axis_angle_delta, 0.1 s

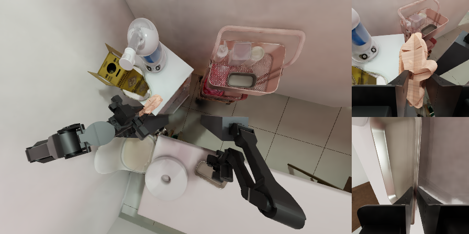R -283 -231 28, -70 13 -71, 64 -33 -69, 3. L 106 133 314, 48 -56 -67, -76 -65 1, 18. Camera 91 -37 709, -4 11 -99, 0 -99 -11

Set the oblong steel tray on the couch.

right position: -0.1 0.0 -0.8; rotation: -0.18 -0.22 -0.96 0.5; gripper: 0.0
left position: 0.0 -0.2 -0.2; rotation: 0.96 0.25 -0.12 0.8; gripper: 0.0
